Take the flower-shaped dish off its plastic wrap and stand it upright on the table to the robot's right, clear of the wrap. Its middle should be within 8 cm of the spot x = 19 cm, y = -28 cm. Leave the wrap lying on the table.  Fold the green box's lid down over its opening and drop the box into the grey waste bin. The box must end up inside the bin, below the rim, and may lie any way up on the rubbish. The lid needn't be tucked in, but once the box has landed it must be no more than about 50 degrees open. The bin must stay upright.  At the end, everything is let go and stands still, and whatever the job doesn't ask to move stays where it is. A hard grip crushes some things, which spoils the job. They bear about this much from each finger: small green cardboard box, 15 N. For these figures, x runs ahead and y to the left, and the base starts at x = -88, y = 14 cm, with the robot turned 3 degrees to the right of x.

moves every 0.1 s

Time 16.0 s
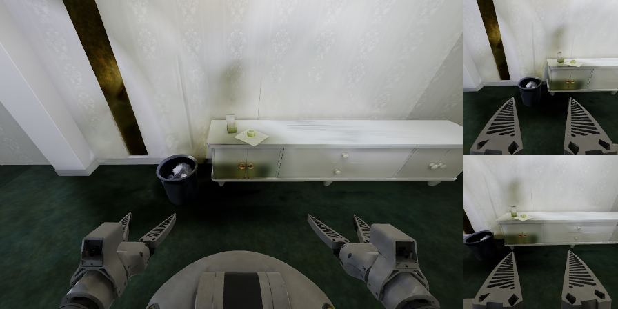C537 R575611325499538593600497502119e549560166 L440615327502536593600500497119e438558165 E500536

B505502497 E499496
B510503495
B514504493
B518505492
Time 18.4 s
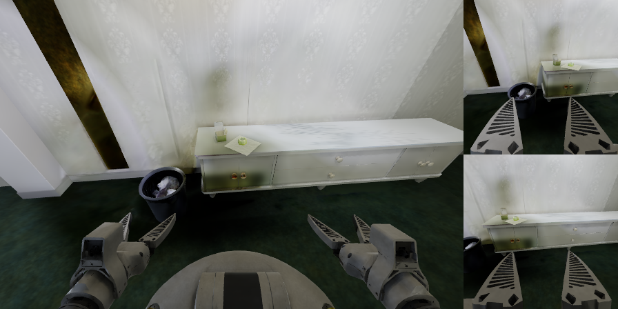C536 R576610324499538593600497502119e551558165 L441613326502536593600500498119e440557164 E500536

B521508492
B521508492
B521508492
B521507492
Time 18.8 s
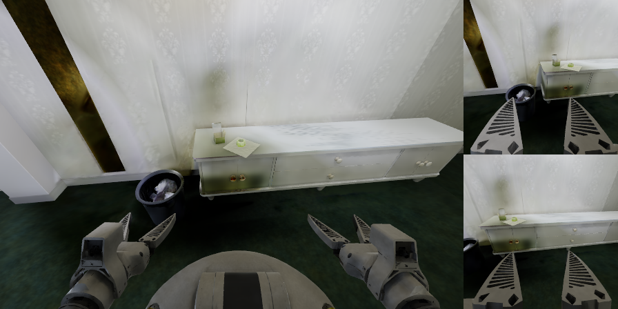C536 R576611324499538593600497502119e550560165 L441615326502536593600500498119e439558164 E500536

B522507491
B522507492
B522507492
B521507492
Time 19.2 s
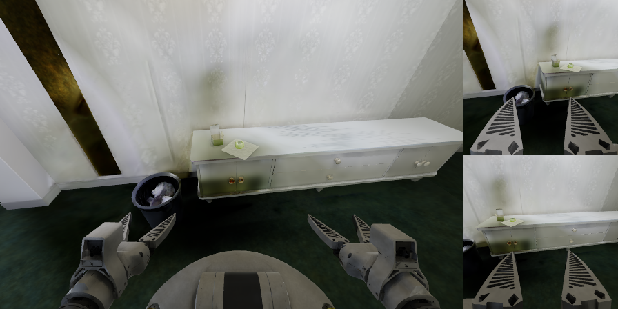C536 R575614326499538593600497502119e551563167 L441618328502536593600500498119e440561166 E500536

B521507492
B521507492
B521507491
B521507491
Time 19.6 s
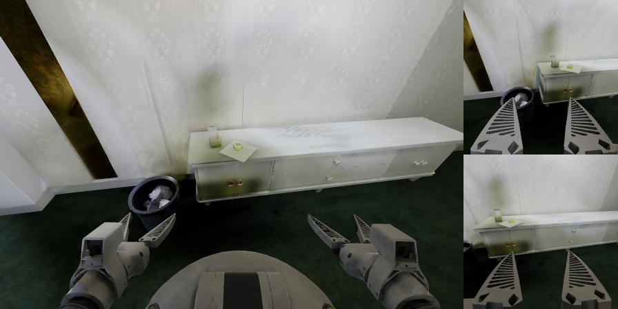C536 R579613329499538593600497502119e555562170 L445617331502536593600500498119e444560169 E500536

B521507491
B521507492
B521507492
B521508492
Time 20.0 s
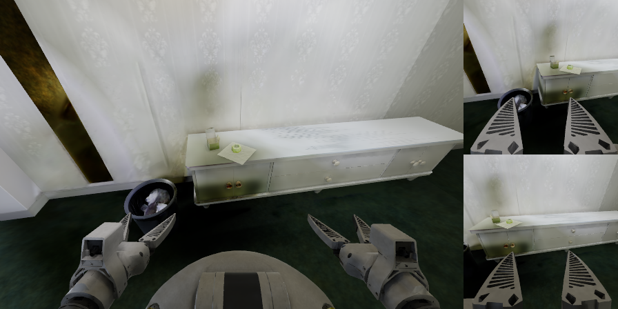C536 R574609326499538593600497502119e549558167 L439613328502536593600500498119e438556166 E500536

B521508492
B521508492
B521507492
B521507492
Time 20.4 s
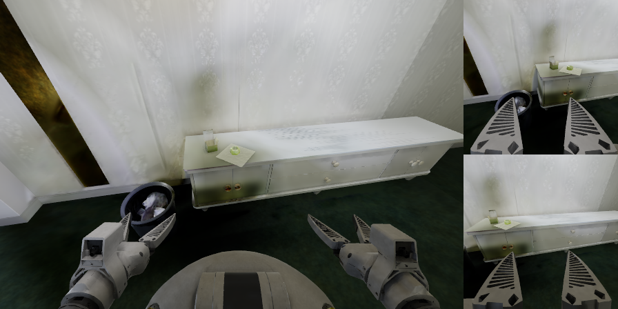C535 R576611323501538593600497500119e549560164 L442615327503536593600500496119e438558165 E500536

B521507492
B521507492
B521507492
B521507491
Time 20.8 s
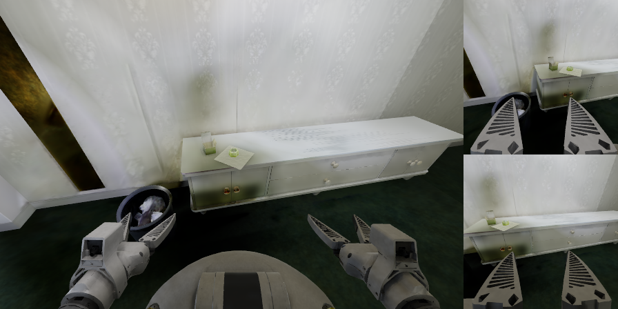C536 R573606327499538593600497502119e547555167 L438610328502536593600500498119e436553166 E500536

B521507491
B521507492
B521508492
B521508492
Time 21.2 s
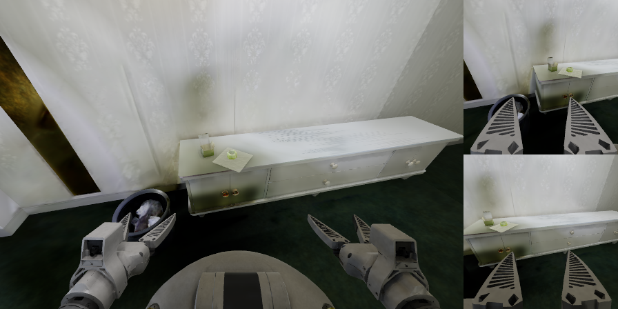C536 R580612328500538593600497501119e554561168 L446616330502536593600500497119e443559168 E500536

B521508492
B521507492
B521507492
B521507492
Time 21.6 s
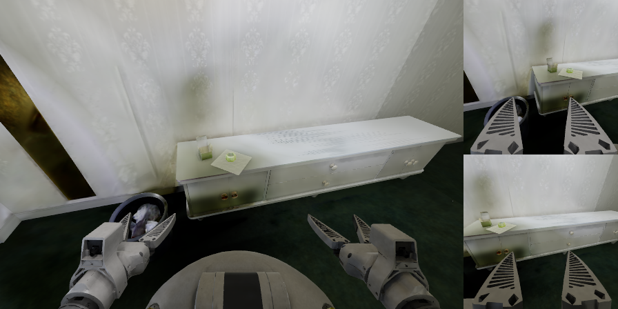C536 R572611325499538593600497502119e547560165 L437615326502536593600500498119e436558164 E500536

B521507492
B521507491
B521507491
B521507492
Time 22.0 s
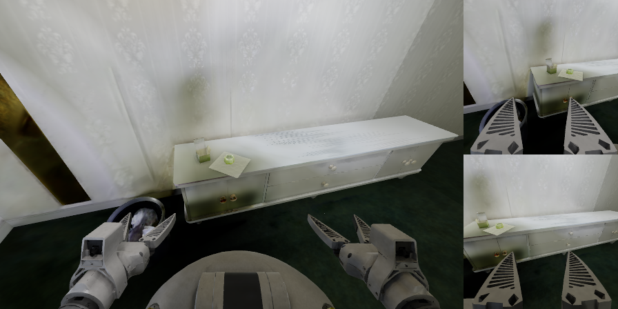C536 R576610326499538593600497502119e550559167 L441614328502536593600500498119e439557166 E500536

B521508492
B521508492
B521508492
B521508492
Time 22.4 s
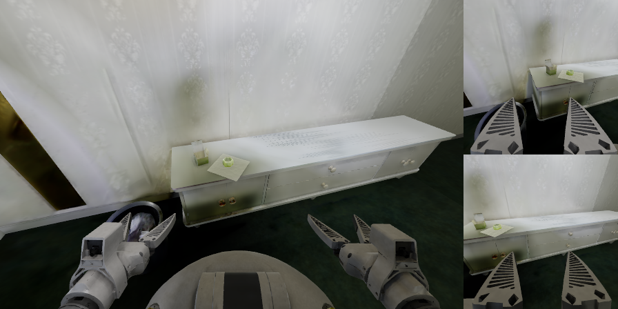C536 R581609325499538593600497502119e556557166 L446612327502536593600500498119e445556165 E500536

B521507492
B520507492
B520507492
B520507491
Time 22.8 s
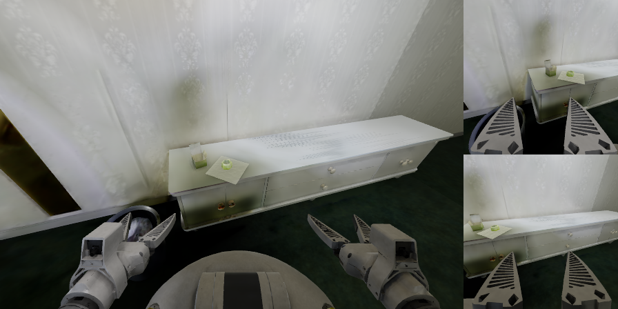C536 R574610331499538593600497502119e550559171 L440614332502536593600500498119e439558170 E500536

B521507492
B521507491
B521507492
B521507492
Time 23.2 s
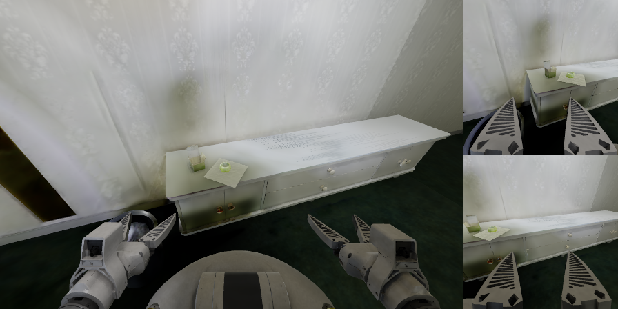C536 R573608325499538593600497502119e549557165 L439612326501536593600500498119e438555164 E500536

B521507492
B521507492
B521507492
B521507492
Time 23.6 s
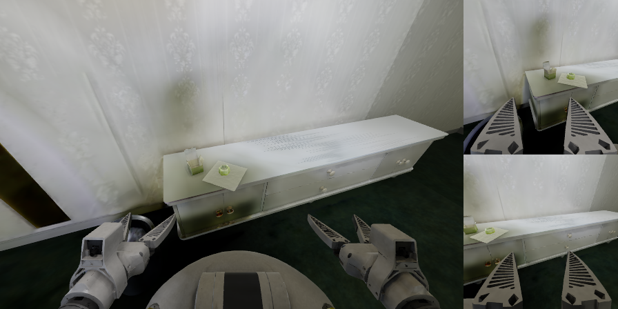C536 R576609325499538593600497502119e551558166 L441613327502536593600500498119e440556165 E500536

B521507492
B521506491
B521506491
B521506491
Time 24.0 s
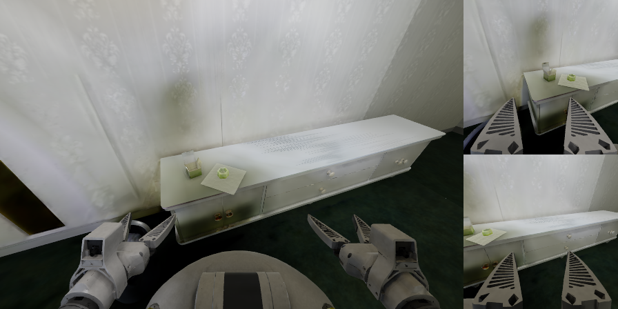C536 R572607323500538593600497501119e546556164 L437610326502536593600500497119e435554164 E500536

B521506492
B521506492
B522505492
B522505492
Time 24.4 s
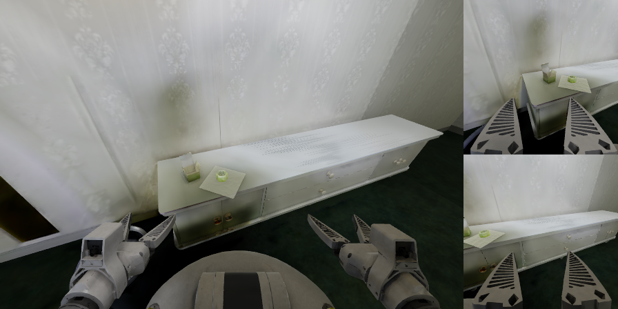C536 R578611324499538593600497502119e553559164 L443614325502536593600500498119e442558163 E500536

B522505492
B522505492
B522505492
B522505492
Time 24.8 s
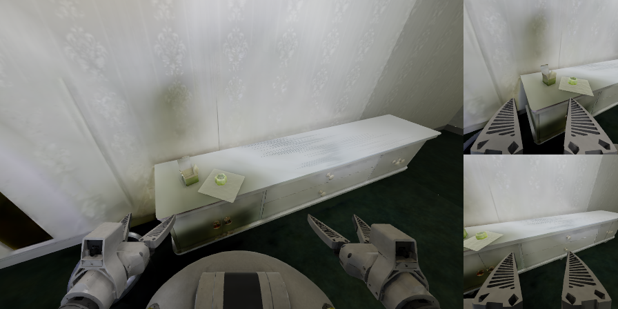C536 R576611327499538593600497502119e551560167 L441615328502536593600500498119e440558166 E500536

B522504492
B522504492
B517503494
B512502496
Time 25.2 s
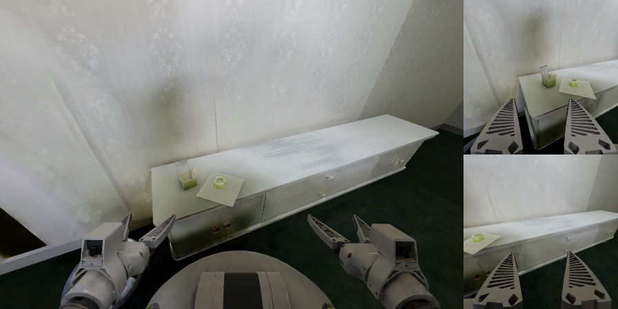C535 R576612327499538593600497502119e552560167 L442615328501536593600500498119e441559165 E500536

B507501498
hold
hold
hold
hold
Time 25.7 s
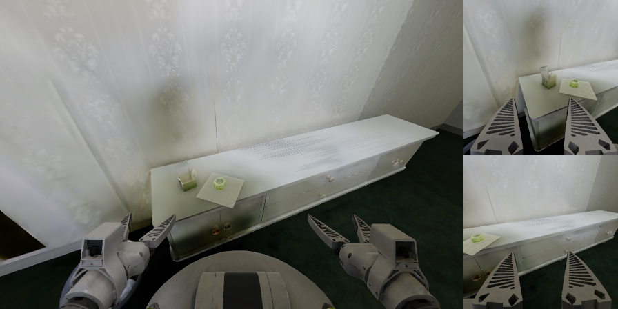C536 R576609327498538593600497503119e553558168 L442612328501536593600500499119e441557166 E500536

R487503508499497500500 L497502514500505500481
R474505515499494500500 L495504528499509500481
R468504520500493500500 L495504535500511500493
R480502514500496499500 L498501525501508500500
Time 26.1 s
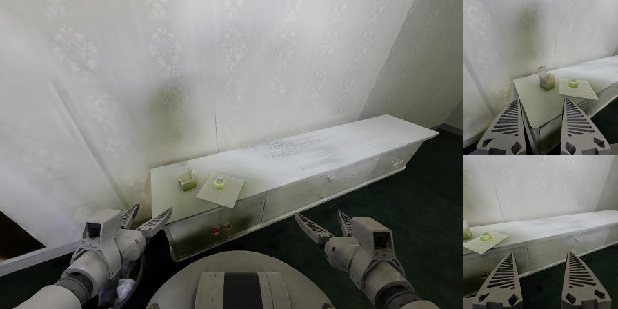C536 R567610332492539592600498510119e556565170 L439614337512537592599501487099e434568174 E500536

R481503514499496499492 L498501525500507500481
R473505517499494500492 L496504530499510500481
R469503520500493500500 L494503536500512500492
R480502514500495499500 L497501525501507500500
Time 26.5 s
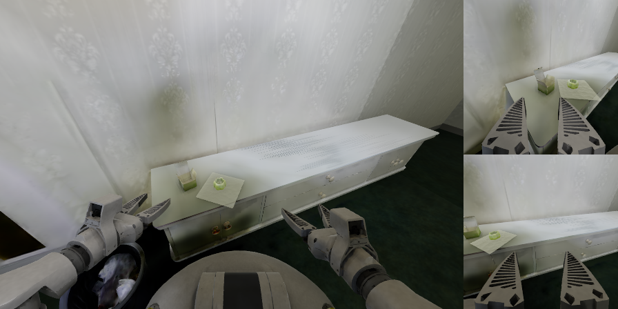C536 R557612338485540590599498517111e559574176 L437615347523538590597500475079e423578187 E500536

R480503514500495499500 L496501525500507500481
R473505517499494500500 L496504530499510500481
R469505520499493499500 L492503536500511501492
R480502515500495499500 L495500525500507500500
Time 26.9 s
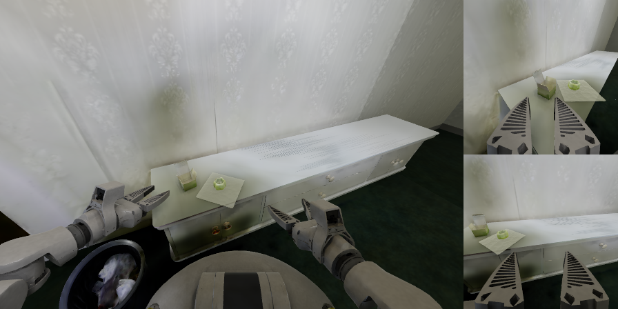C536 R547614344478541589597498525111e562583184 L436617358534538586593500463059e412583201 E500536

R480502515500495499492 L494500525500507500481
R473505517499494500492 L494503530500510500481
R469505520499493500500 L492502536501511501492
R481502514500496499500 L495498525501507501500
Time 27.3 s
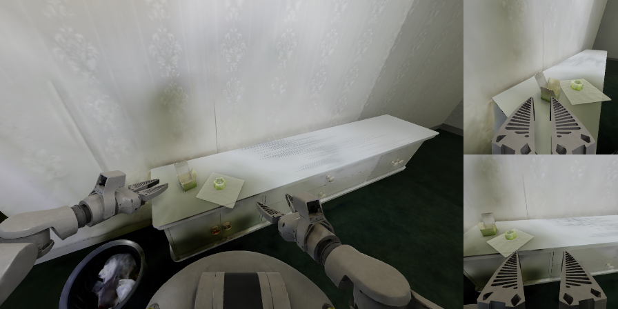C536 R536615349471542586595498532102e563591193 L433619368545539581588500452039e403583216 E500536

R481502515500496499496 L494497525501507500482
R474505517499494499500 L495501530500510500481
R470505521499493499500 L491500537500511501492
R481502515500495499500 L492496526501507501500
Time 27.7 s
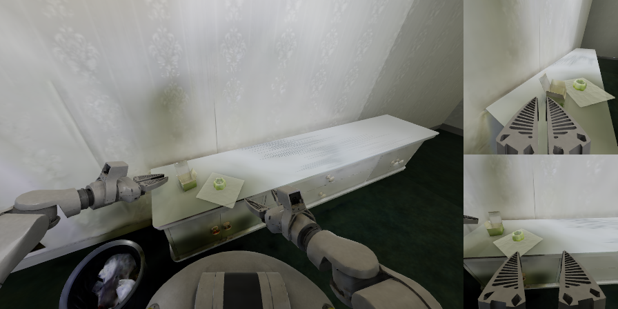C536 R526617355465544583592498539099e564597204 L432621379555540574580499441019e396581232 E500536

R481502515500495499495 L491495527501507501481
R473505517499494500495 L494501531500510500481
R470504520499493500500 L487498538501510501500
R480501514500496500500 L488494528502506501500
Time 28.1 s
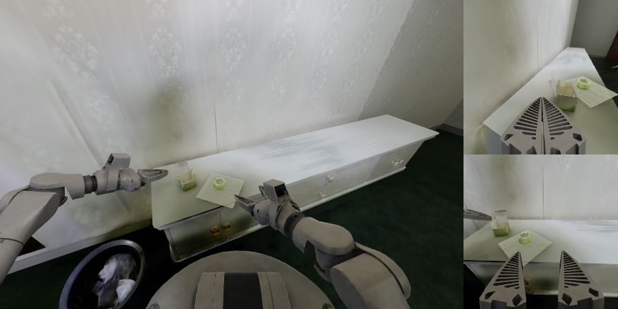C536 R517619361459545580588498547093e563602215 L430623389564540565572498431000e392576248 E500536

R479501514500496500500 L491490515
R473505517499494500500 L497496504
R471504519499493499500 Le495493500
R479501514500495500500 Le495492500
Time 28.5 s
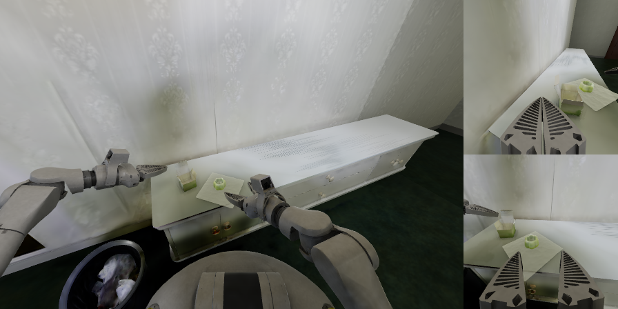C536 R507621367453546576585498553093e562605225 L429621391565539565571499430000e391574252 E500536

R483500512500496500491 L497500500
R482501511500496500491
R483501511500497500500
R486501508499497500500
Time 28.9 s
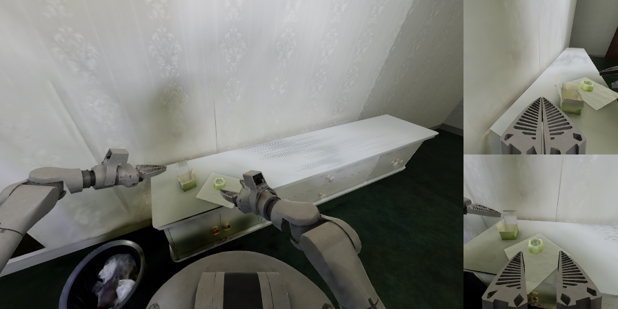C536 R501622371450546573582498557084e562606231 L429621391565540565571499430000e391574251 E500536

R489500507
R491501505
R492501504500498500500
R494500504 Le496494500
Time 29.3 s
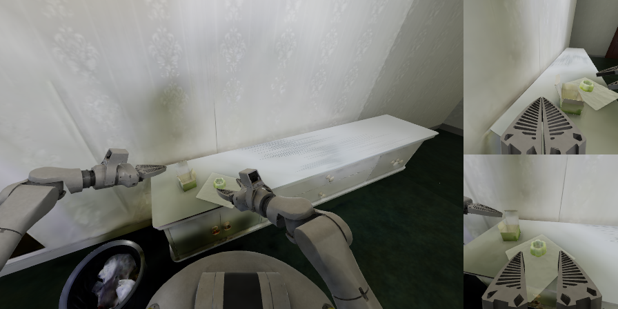C536 R498623373449547572581499559084e561606235 L429621391565539565571499430000e390573251 E500536

R494499504 Le496494500
R493500503500499501500
R494499504500498501500
R494498504
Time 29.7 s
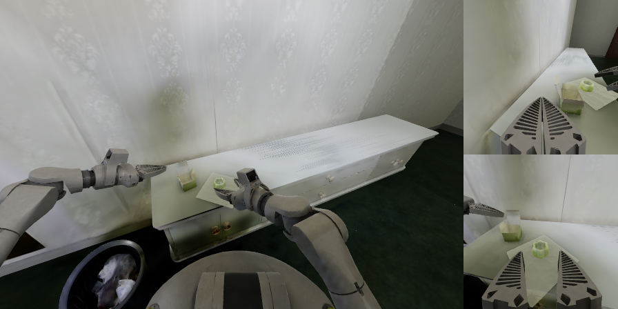C536 R496623373447547571580499560084e560606236 L429621391565540565571499430000e390572251 E500536

R497498503
R499499502
R499499501
R498499501
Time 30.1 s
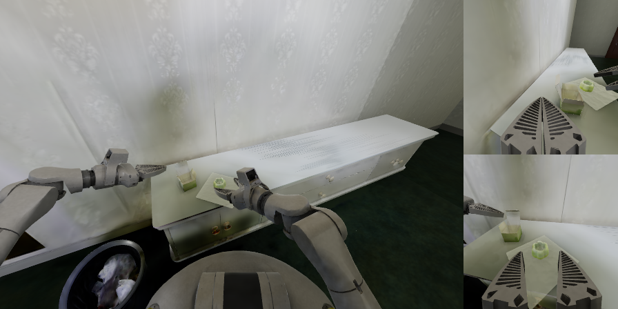C536 R495623374447547571580499560084e560606237 L429621391565540565571499430000e390572251 E500536

R498498501
R499498501
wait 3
R494505507
R489510515
R487512519500500500495
R488511520500501500495
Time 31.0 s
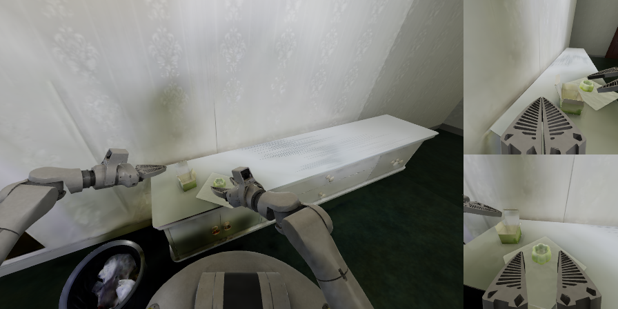C536 R491627379446547570579500561081e558606241 L429621391565540565571499430000e390572251 E500536

R488511520500501499494
R488511520
R495506514
R500501506
